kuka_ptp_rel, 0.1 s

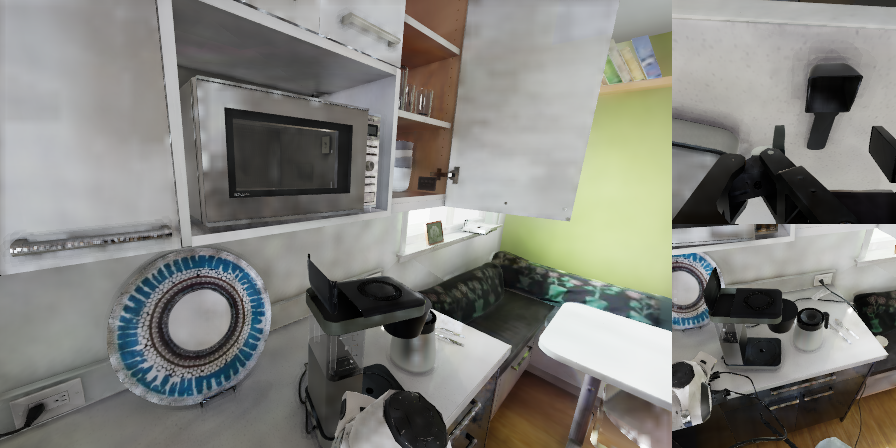R joints -55 -60 101 -125 72 146 -5, 455 428 74, 48 8 -88, -18 98 -1, 64. Camera 137 613 647, 83 -52 -21, -53 -85 3

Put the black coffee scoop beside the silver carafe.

PTP_REL {A1 -0.42, A2 -0.20, A3 0.36, A4 0.37, A5 -0.21, A6 -0.15, A7 -0.02}
GRIP(63.4)
